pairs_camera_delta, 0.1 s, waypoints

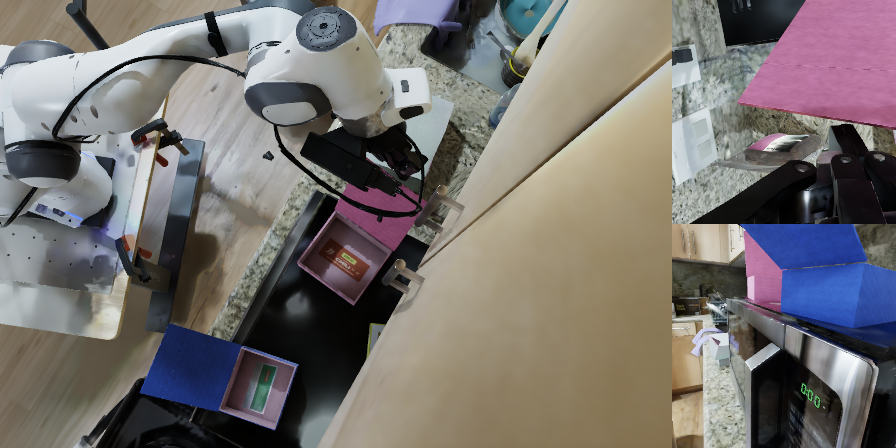R 108 -82 1069, 36 43 83, -71 -46 54, 0. Camera 1517, 0 -17 -99

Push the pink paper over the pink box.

position x=-53 y=+58 z=-25 rotation rx=+0.6 ry=-0.2 rz=-1.5 grip=+1
